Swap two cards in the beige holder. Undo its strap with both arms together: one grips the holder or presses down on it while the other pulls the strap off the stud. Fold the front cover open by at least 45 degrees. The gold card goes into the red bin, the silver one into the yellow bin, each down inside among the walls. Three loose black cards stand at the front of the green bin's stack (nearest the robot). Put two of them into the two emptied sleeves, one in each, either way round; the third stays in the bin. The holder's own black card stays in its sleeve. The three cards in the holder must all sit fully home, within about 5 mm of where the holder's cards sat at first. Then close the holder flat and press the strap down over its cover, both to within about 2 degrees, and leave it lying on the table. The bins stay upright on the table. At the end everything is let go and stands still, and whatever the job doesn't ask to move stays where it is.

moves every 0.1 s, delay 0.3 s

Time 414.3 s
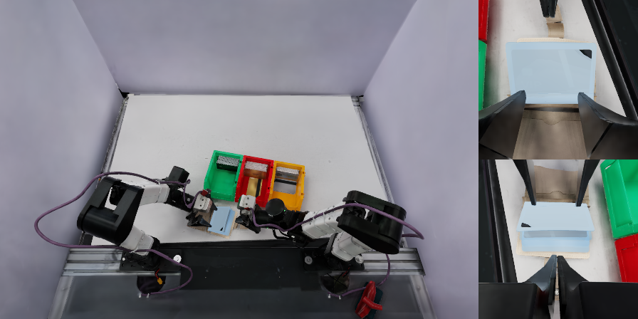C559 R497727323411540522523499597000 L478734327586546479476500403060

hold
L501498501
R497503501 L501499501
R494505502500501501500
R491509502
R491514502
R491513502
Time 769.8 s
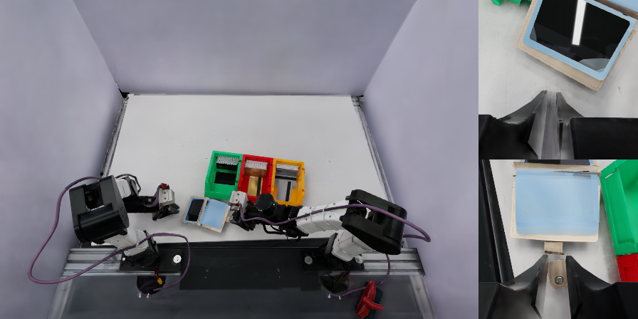C559 R493726325414547521524499597019 L445735335584550519522500403010

R495483501501500507490
R495485501501500506490
R496488501501500504490
R497494501
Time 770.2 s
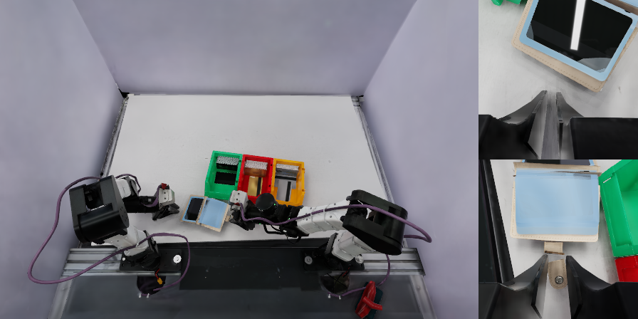C559 R493724325413545522524500597019 L445735335584550519522500403010

R499498501
hold
hold
L505499500
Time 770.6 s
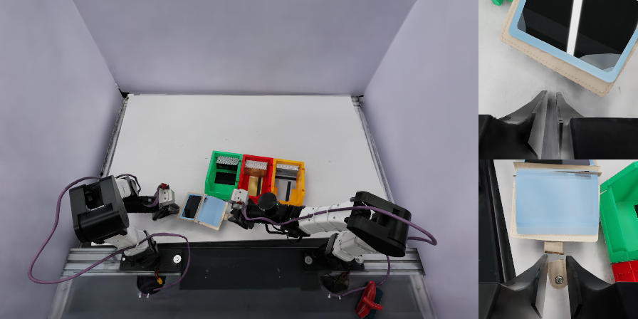C559 R492721325412541522524500597019 L445735335584550519522500403010

L509499500
L514499499
L518500499
R499505501499500498490 L519500498
R499511501499500495490 L519500500
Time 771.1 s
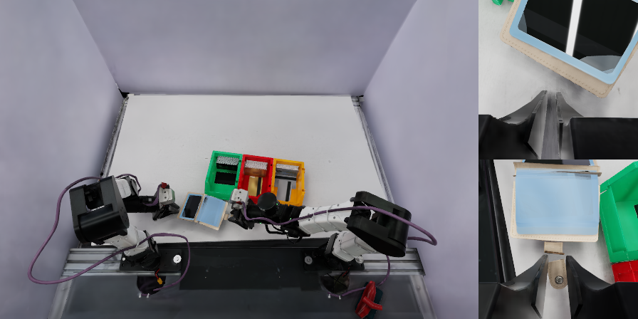C559 R492721325412541522524500597019 L446735335584551519523499403010

R499516501498500493490 L514499502
R497519500498500491490 L512499499
R495519501498500491490 L509499497499499497500
R494518500499499491490 L508500497500500497500
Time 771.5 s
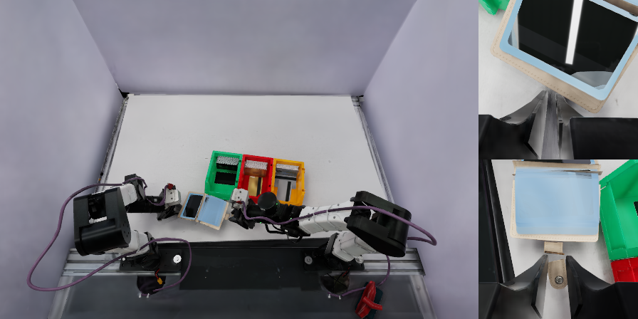C559 R493724326413545522525501597019 L450735335583553520522502403009

R494519500499499491490 L508499496500501497500
R495519499500499491490 L508499495500501497500
R495514499501499493490 L507499495500501497500
R495511500501499495490 L504498497
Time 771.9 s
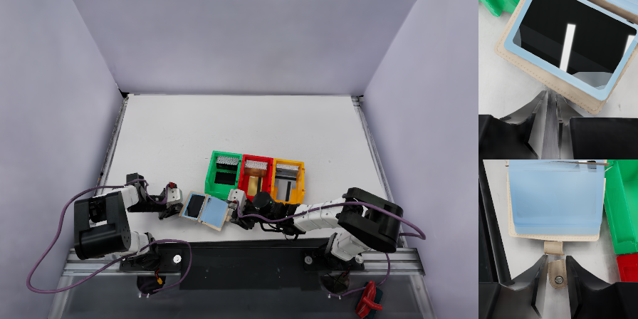C559 R493729326417552521526502597019 L450735336582553521524501403009

R494508501502499496490 L501497500
R494507502502499498490 L499496501
R494507501503499499490 L497497502
R494504501503500499490 L496497502
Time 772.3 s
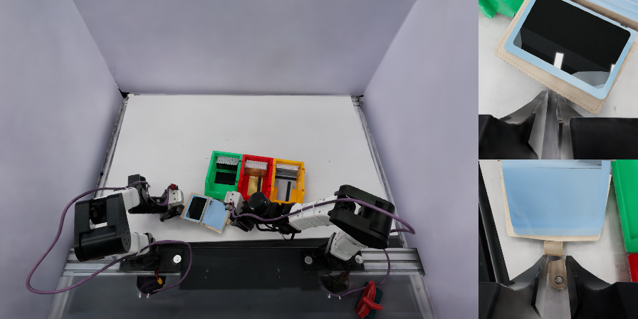C559 R493733325421558518525503597019 L451736335583552520524500403009

R494503501 L494497502
R494501502 L492496504
R495501503 L492495506
R496502502 L493496506
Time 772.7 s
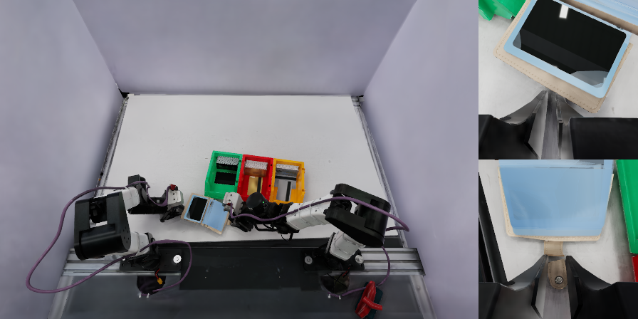C559 R493735325422560518524503597019 L452736334584551519523499403009

R496503502 L495496506
R497502502 L495497505
R497500502 L496497505
R497497502 L496497505
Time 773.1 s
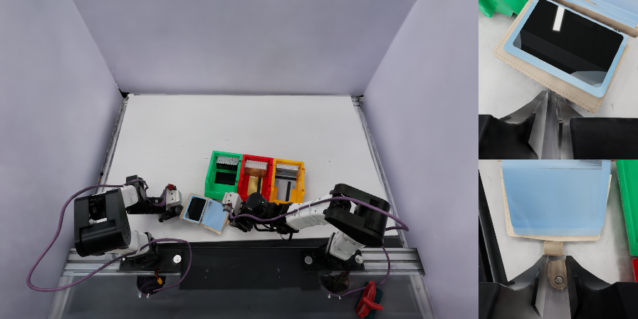C559 R492735325422560518524502597019 L451735334584551519523499403009

R498498501 L497497504
R498498500 L498498502
hold
R502503498 L498500502
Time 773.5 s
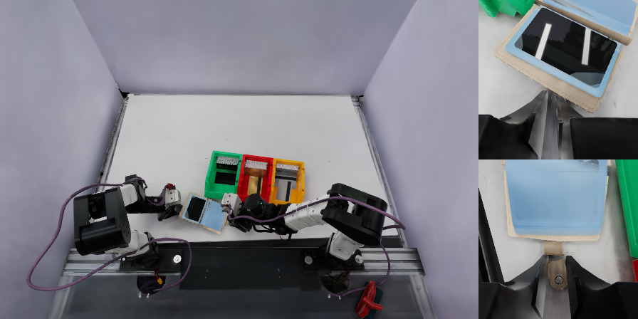C559 R492736326422560520525500597019 L450735335584551519523500403009

R504504497 L498500503
R504504497 L498500503
R504504497 L499501502
R504504497
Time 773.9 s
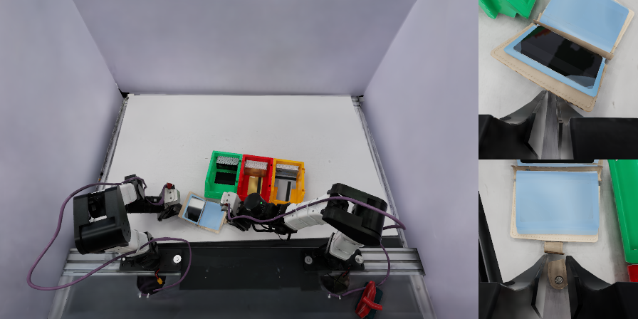C559 R491734326421558521525500597019 L450734335584550519523499403009

R504504498
R504504498
R504504498
R504504498
R503504498
R503503499
R503503499
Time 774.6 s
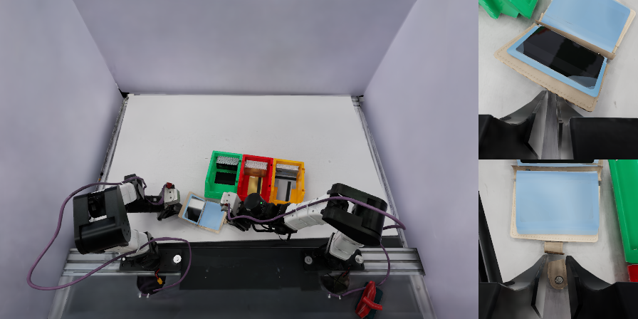C559 R491734326421558521525500597019 L450734335584550519523500403009

R502502499
R502502499
R501502499 L500501498
L500501498
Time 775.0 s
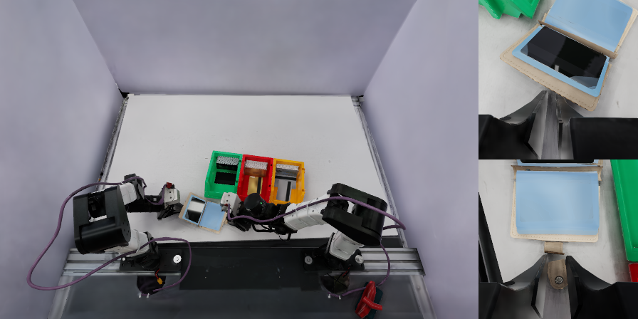C559 R491735326422559521525500597019 L450734336584550520523501403009

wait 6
L503497498499502500500
L505493499
L508489499499504500500
L509484499500506500500
L511480500500507500507
L512478499500507500507
L514476498500508500508
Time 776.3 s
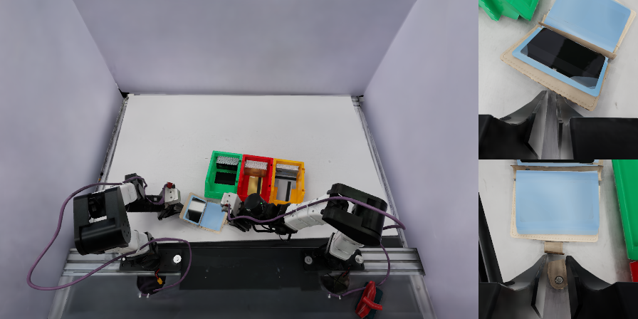C559 R492735326422559520525500597019 L450734335584550518521500402009

L516475496500509500500
L519476495499510500500
L521477493499510500500
L523480492499511500500
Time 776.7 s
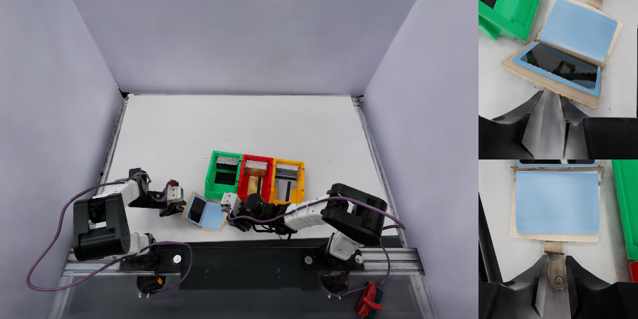C559 R491735326422559521525500597019 L455728335586550511512501401018

L525481493499511500500
L527484494499511498500
L528487495500511497500
L527491497501510496500
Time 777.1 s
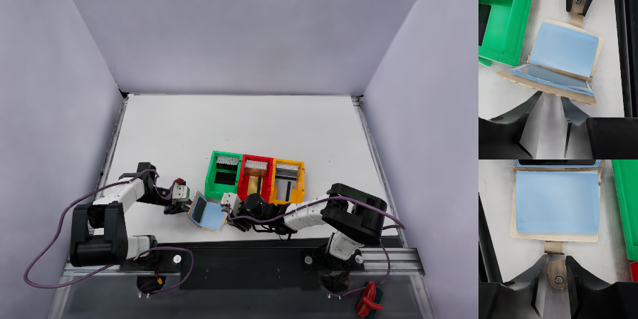C559 R491735326422559521525500597019 L460723333586551501501500400018

L528493500502510494500
L528496503503509493500
L526498504503508492500
L521496506504505492500
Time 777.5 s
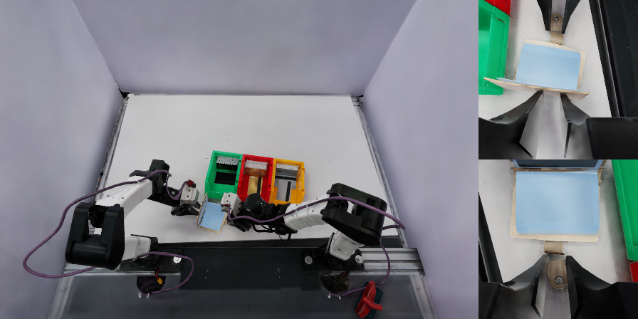C559 R491735326422559521525500597019 L468722328586551489489497401018

L516499506504504493500
L511501505503503493500
L509504502502504494500
L507505501501504494500
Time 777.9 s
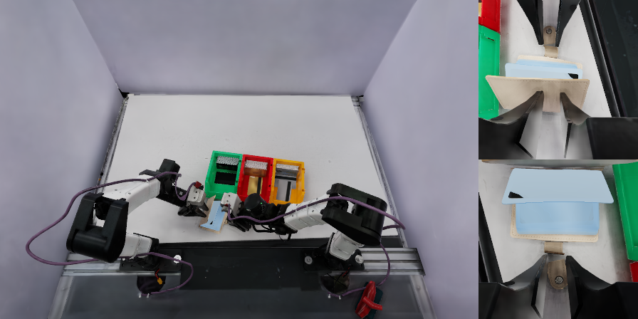C559 R491735326422559521525500597019 L473724328586548482481497402018

L505505501503504494500
L505504501504504494500
L504503501504504494500
L504500501504503494500
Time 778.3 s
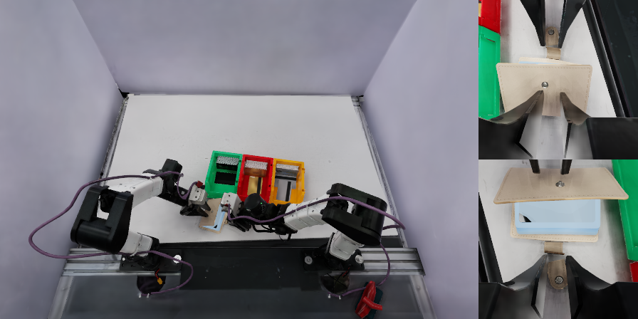C559 R491735326422559521525500597019 L474727328586547480480495402018

L504498501504502495500
L504496502504502495500
L504496502504501495500
L504496501503501495500
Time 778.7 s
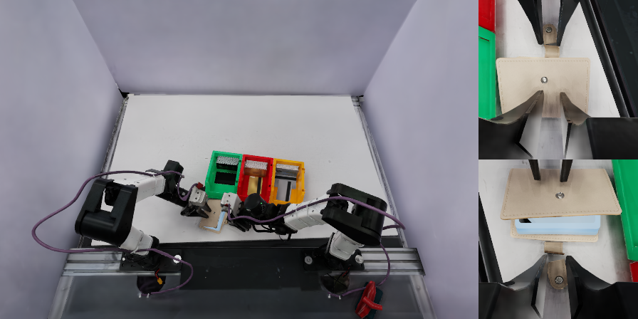C559 R491735326422559521525500597019 L474728328586546478477496403018

L504495501503501495500
L503496501503501496500
L502497501502501497500
L501498501
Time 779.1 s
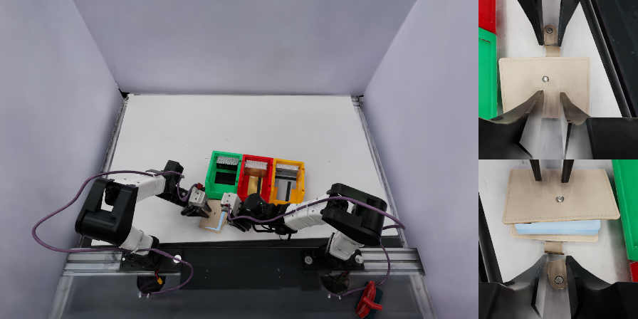C559 R491735326422559521525500597019 L475728328587545478477498403018

hold
hold
hold
hold
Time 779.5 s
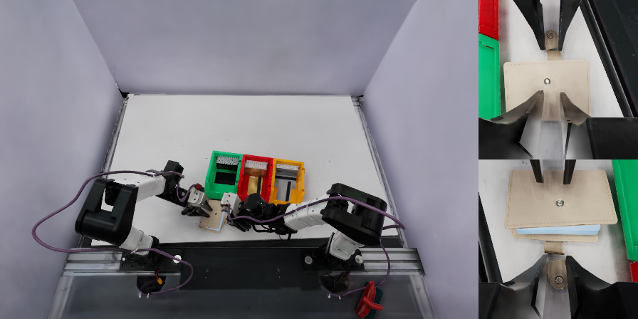C559 R491735326422559521525500597019 L475727329588543478476500403018

hold
hold
hold
hold
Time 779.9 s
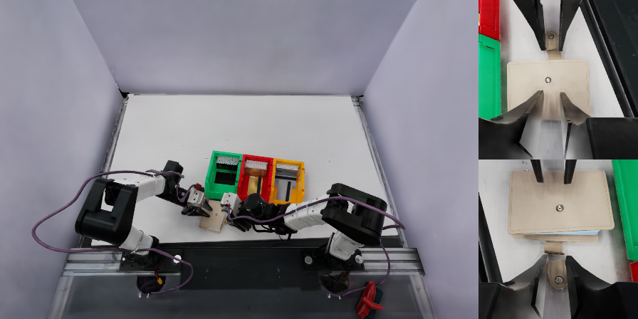C559 R491735326422559521525500597019 L475727329588542478476501403018

hold
hold
hold
hold
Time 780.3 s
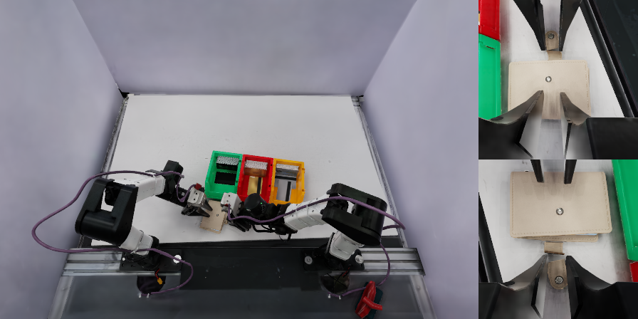C559 R491735326422559521525500597019 L475727329588542478476501403018

hold
hold
hold
R500500500500499500519 L499504501
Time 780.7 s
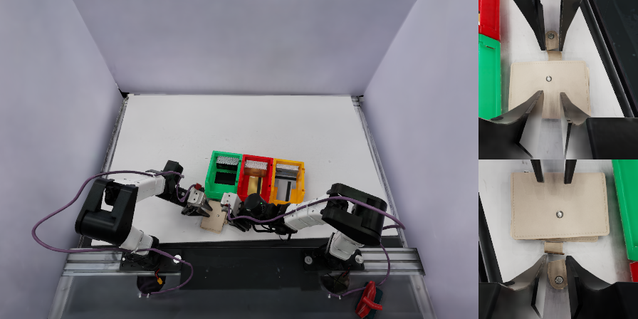C559 R491735326422559521525500597019 L475727329588542478476501403018

R500500500500499500519 L497507503
R500500500500500500516 L497510504
R500497501 L496511506
R503495501 L498508505
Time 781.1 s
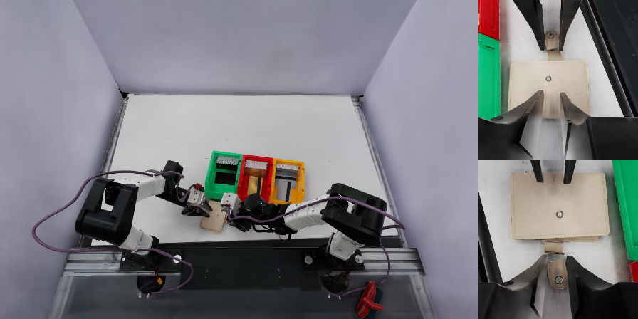C559 R492736326422560520525500597036 L475728329588542478476499403018

R507494500 L499506506504500500500
R511494499 L500504506504501500500
R513494499 L501503506504501500500
R511495500 L500504505504501500500
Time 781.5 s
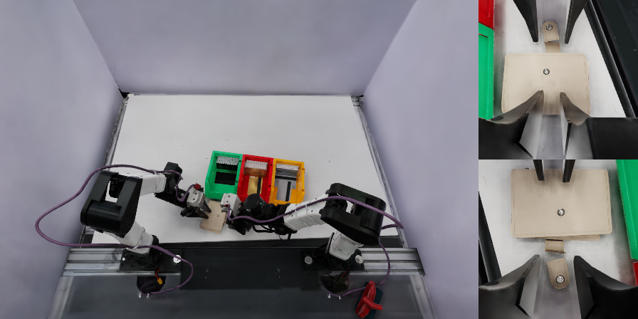C559 R492736326422560520525500597037 L474731329588542477477496403018

R509495501 L500503505504500500500
R509495502 L500504505504500500500
R510495502 L500504505504500500500
R508495503 L500505504503500500500
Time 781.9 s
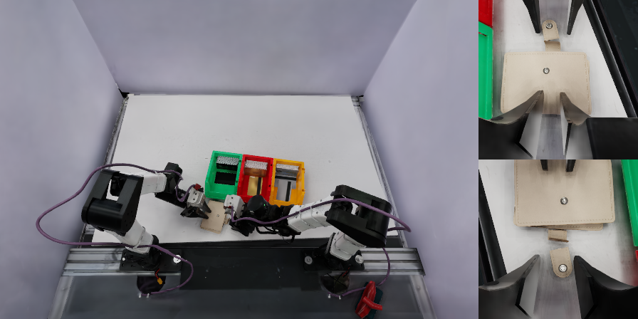C559 R495736324423560519524501597037 L474732329588542477476496403018

R505495504 L500506503
R503495504501500502495 L500506502
R503495504501500502495 L500505502
R503495504501501502494 L499504502
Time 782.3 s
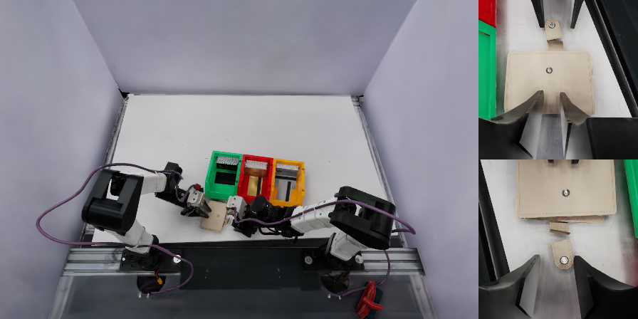C559 R497736323422560518524501597037 L474732330588542478476498403018

R502495504501501502494 L499504501
R501495504502501502494 L499504501
R499495504502500502494 L499504501
R499496502501500501494 L499504501
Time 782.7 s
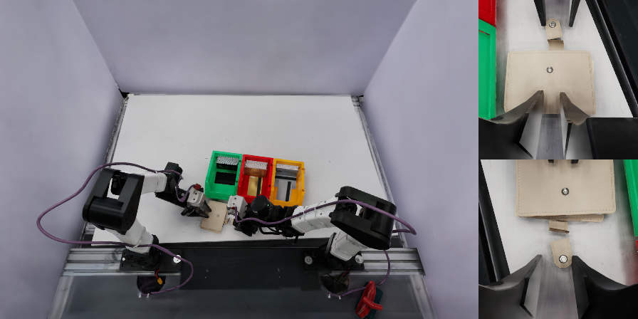C559 R497736323422560518524501597030 L474732330588542478477498403018

R498497502501500501494 L499504500
R498497501501500501494 L499504500
R498498501500500501494 L499504501
R498498500500500501494 L499504500
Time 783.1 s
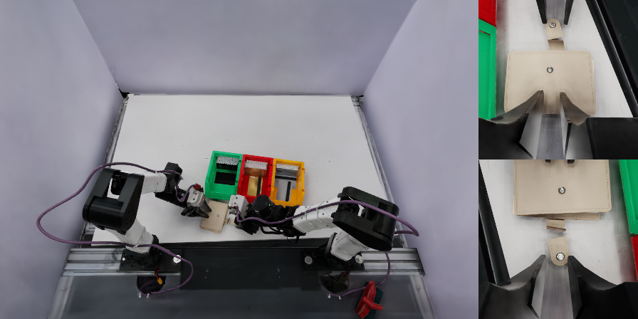C559 R498735324422559519524500597022 L474732330588541478477498403018

R498498500500500501495 L499504500
R498499500500500501495 L499504500
R498498500500500501507 L499504500
R498499500 L499504500
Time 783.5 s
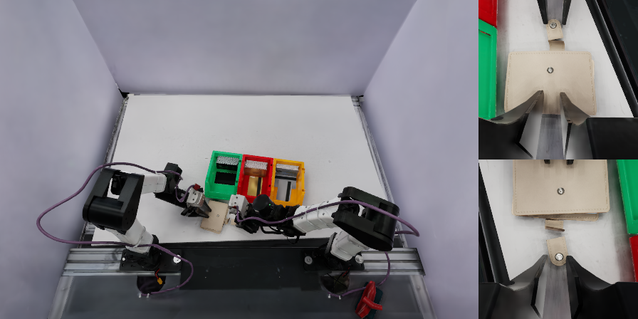C559 R498735324422559519524500597020 L474732330589541478477499403018

R498499500 L499504500
R499498500 L499504500
R499499501 L499504500
L499504500
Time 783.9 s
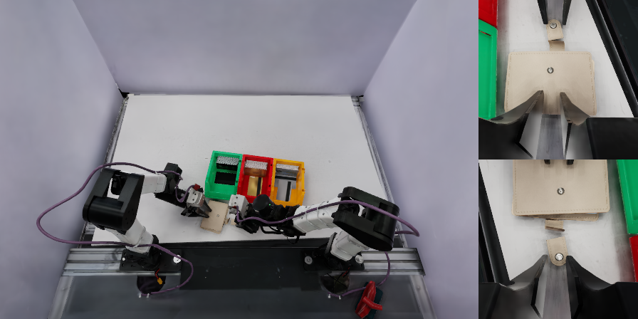C559 R498735324422559519524500597020 L474732330589541479477499403018

R498499500 L499504500
R498499500 L499504500
R498499500 L499504500
R499499501 L499504500
L499504500
L499504500
R499499500 L499504500
L499504500
R499499500 L499504500
L499504500
L499504500
L499504500
L499504500
L499504500
L499504500
L499504500
L499504500
L499504500
L499504500
R499495500 L499504500
R499491500 L499504500
R497486501501500502500 L499504500
R495481502 L499504500
R491477504501500503500 L498504500501501503500
R487475505501500503500 L498504500501501503500
R482475507501500504500 L498505499501501503500
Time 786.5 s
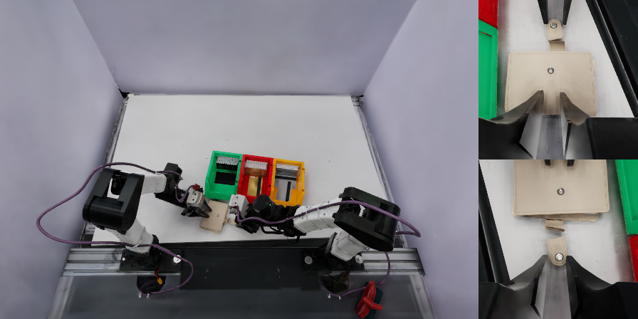C559 R498734324421559520524500597020 L474732330589540479477499403018

R476474508502500505500 L498505499501501503500
R471473511502501507500 L498505499501501503500
R465472513503501509500 L498505499500501503500
R460473515504500511500 L498505499500501503500
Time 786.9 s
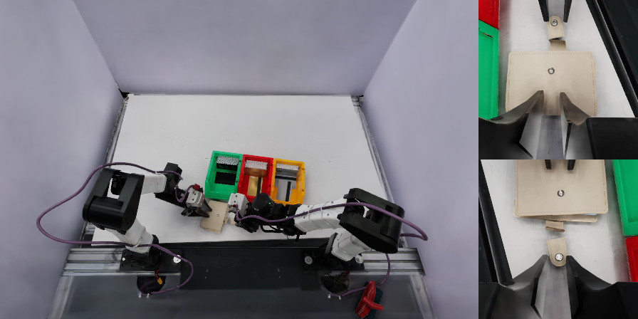C559 R498733324422560519524500597020 L475732330589540479477500403018

R459476514504500512500 L498505498500501504500
R461481512505500511500 L498504498500501504500
R464486511504500510500 L498504498500501504500
R468486509504500509500 L497504498500501504500
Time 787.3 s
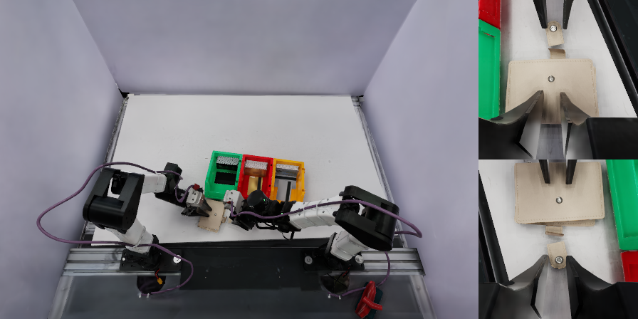C559 R493731326422560519525501597020 L475732331589540479477501403019

R472489507504500508500 L497504498500501504500
R479495504503500506507 L497504498500501504500
R489507501 L498504498500501504500
R495513499499501497507 L497504498500500504500
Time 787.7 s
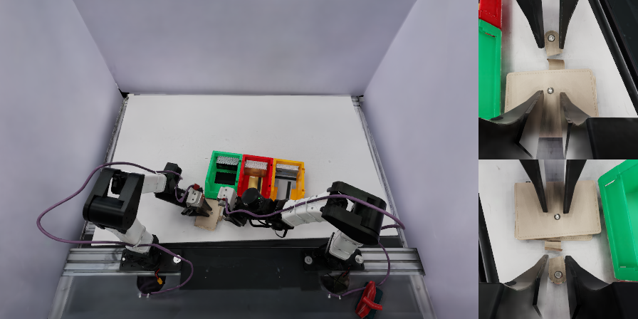C559 R485729329417552521525500597017 L475732331589540479477501403019

R500500500500500500500 L497504498500500504500
R500500500500500500507 L497503498500500503500
L497503498500500503500
R503504499499500497507 L497503498500500503500
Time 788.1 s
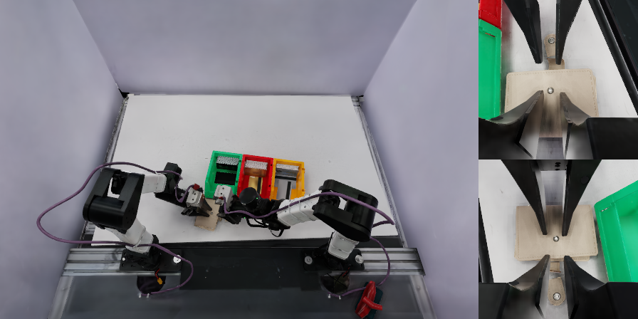C559 R481728331414546522524499597014 L475732331589540479477501403019

R505508499499501496500 L497504498500501504500
R506509499498501495507 L497504498500501504500
R506509499498501495500 L497504498500500504500
R507510499498501495507 L497503499500500503500
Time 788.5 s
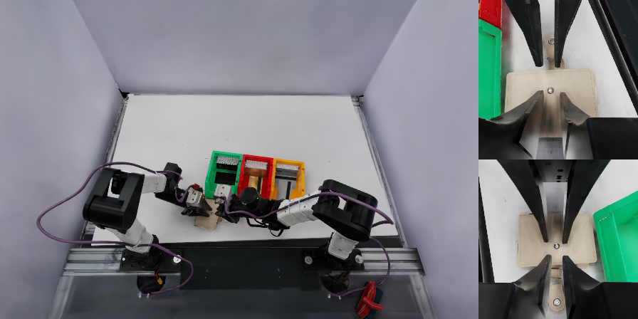C559 R479726331412543521523499597011 L475732331589540479477501403019

R507510499498501495500 L497503498500500503500
R507510499498501495507 L497503498500500503500
R506509499498501495500 L497504498500501504500
R504506499499501496500 L497504498500501504500
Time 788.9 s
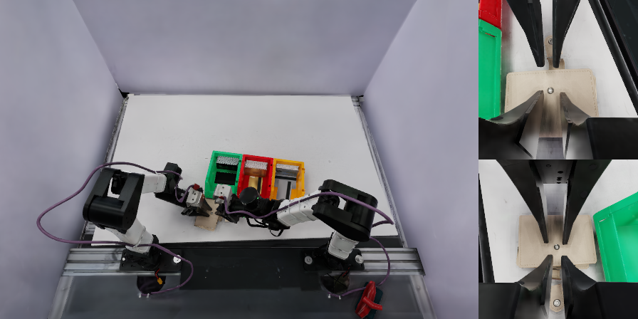C559 R479726331412542521523499597008 L475732331589540479477501403019

R503503500 L497504498500501504500
L497503499500500503500
R499497502 L497503498500500503500
R498496501 L497503498500500503500
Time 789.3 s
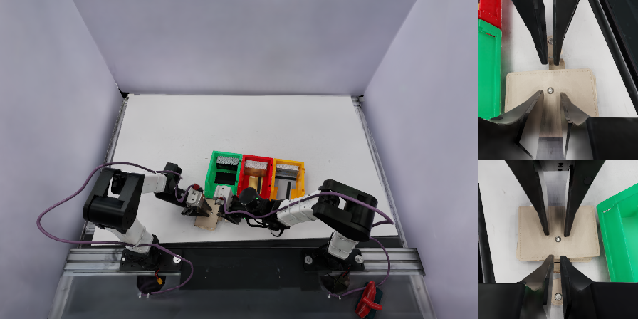C559 R481729330414547520523500597006 L475732331589540479477501403019

R498496502 L497504498500501504500
R498496502 L497504498500501504500
R504499500500500499514 L498500499500501504500
R510501498500500497510 L499496500500500503500
R517505496499499494519 L498493501500500503509
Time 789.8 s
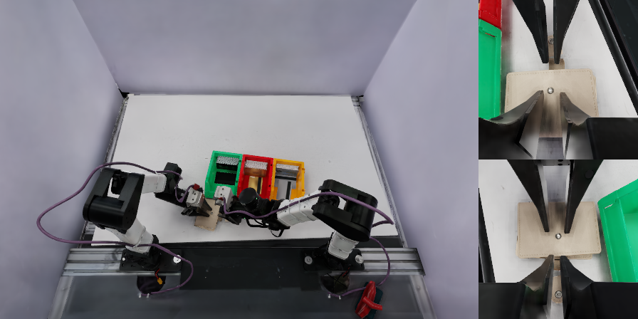C559 R481729330415548520523500597006 L475732331589540479477501403019

R524510493498499492511 L496490502499499503509
R528517492498499492513 L492490502498496501523
R531522491498499492505 L489489500497495499518
R529522492498499494508 L488490501498494497522
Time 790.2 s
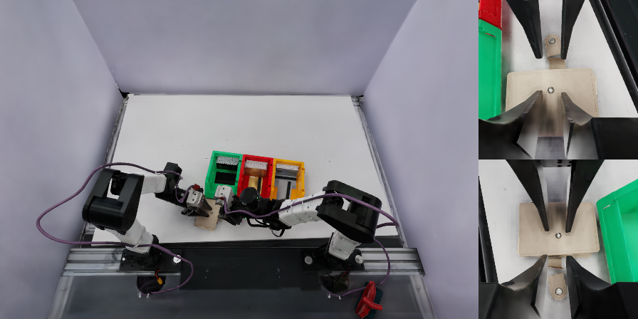C559 R483727330415549520523500597028 L474732331589542480477502403027

R526518494499499496505 L490492499498495496511
R518512495 L495492498498497496507
R511507497 L499495496498499496500
R504503498 L501498495497499496500
